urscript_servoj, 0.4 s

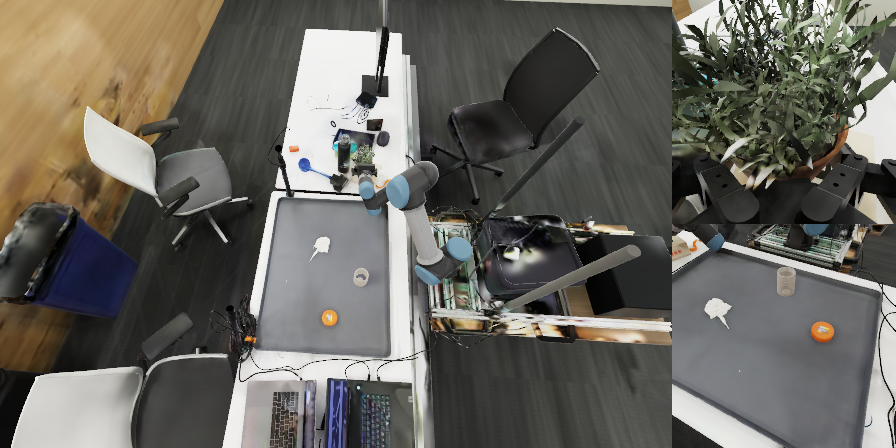R joints -230 -48 114 -211 -122 20, 430 -518 85, 3 -88 -48, -100 -3 0, 80. Camera 519 569 1502, 3 -45 -89, -100 -7 0
servoj([-4.0222, -0.8419, 1.9875, -3.6798, -2.1367, 0.3558])
rq_move(16)

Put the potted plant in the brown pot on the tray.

servoj([-4.0032, -0.9655, 2.0242, -3.5845, -2.1523, 0.3692])
rq_move(136)
